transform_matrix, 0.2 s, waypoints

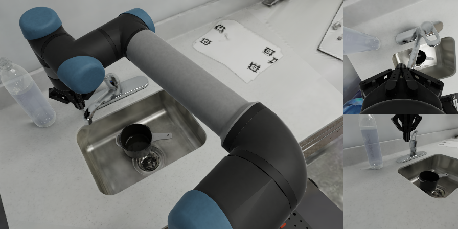R 706 240 157, 0 0 -100, -36 -93 0, 1. Camera 194 277 816, 43 -30 -85, -57 -82 0
matrix: 0.933 -0.361 0.005 0.706 -0.361 -0.933 0.001 0.240 0.004 -0.003 -1.000 0.157; gripper: 0.001

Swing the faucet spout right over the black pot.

matrix: 1.000 0.006 -0.004 0.647 0.006 -1.000 0.000 0.171 -0.004 0.000 -1.000 0.137; gripper: 0.000
